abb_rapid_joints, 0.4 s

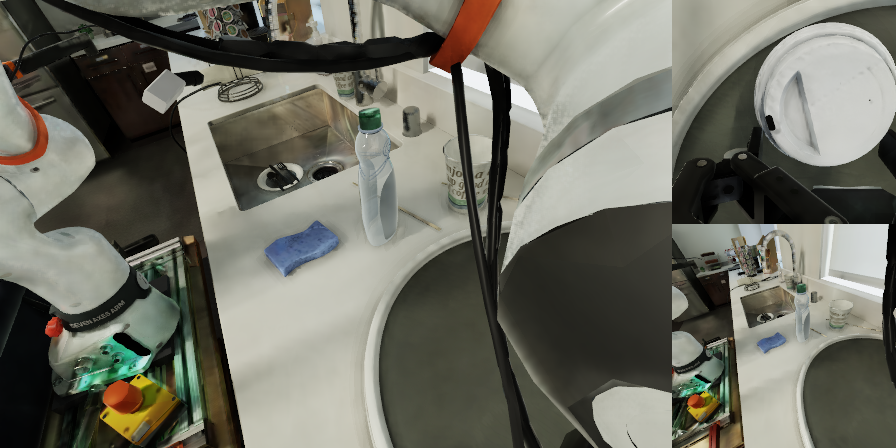R joints -40 32 -14 -91 9 123 -78, 432 -541 67, 0 0 -100, -35 94 0, 84. Camera 283 -482 415, 20 71 -67, 89 -41 -18
MoveAbsJ [-40.2,31.9,-13.5,-90.7,9.5,122.6,-77.9], vmax, fine, tool0;
g_MoveTo 84.3;

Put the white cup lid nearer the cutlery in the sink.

MoveAbsJ [-40.1,32.4,-13.8,-90.0,9.4,122.4,-77.1], vmax, fine, tool0;
g_MoveTo 60.5;
